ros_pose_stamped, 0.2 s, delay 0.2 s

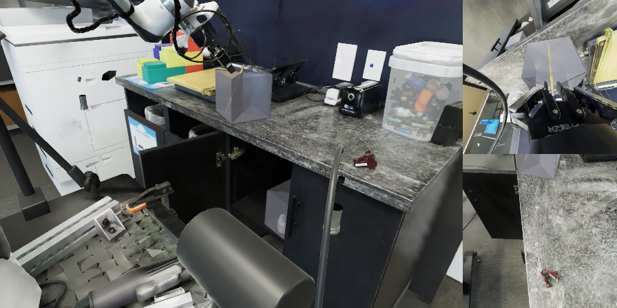R 753 385 173, 55 -26 -79, 43 90 0, 29. Camera 87 -401 401, 57 67 -48, 76 -65 0
pose: {position: {x: 0.7529, y: 0.3850, z: 0.1726}, orientation: {x: 0.208, y: 0.923, z: -0.072, w: 0.314}}
gripper: {position: 0.0286}

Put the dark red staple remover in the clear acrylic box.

pose: {position: {x: 0.7561, y: 0.3881, z: 0.1727}, orientation: {x: 0.208, y: 0.923, z: -0.072, w: 0.316}}
gripper: {position: 0.0279}
